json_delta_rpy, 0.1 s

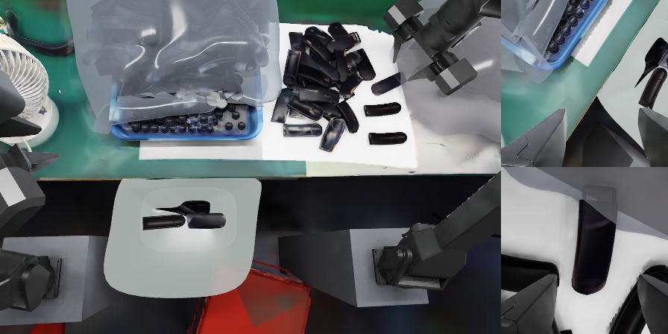R 378 -354 72, -3 0 -100, -86 -52 2, 43. L 165 219 227, 25 -37 -90, -82 -57 1, 37. Camera 49 15 594, 23 -11 -97, -3 -99 10

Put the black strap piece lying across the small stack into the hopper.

{"right": {"position": {"x": -0.3, "y": -0.5, "z": -11.3}, "rotation": {"roll": -0.1, "pitch": 0.0, "yaw": -3.1}}, "left": {"grip": 0.44}}
